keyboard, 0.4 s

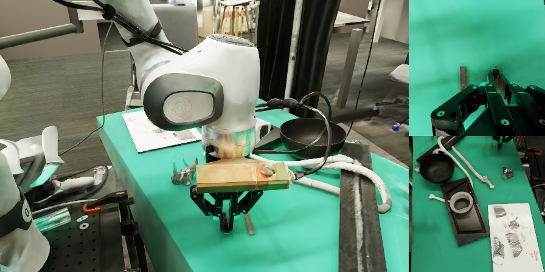R 40 457 455, 1 100 -6, -100 1 -7, 9. Camera 493, 0 50 86, 100 0 0

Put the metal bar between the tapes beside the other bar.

> d1 r1 x9
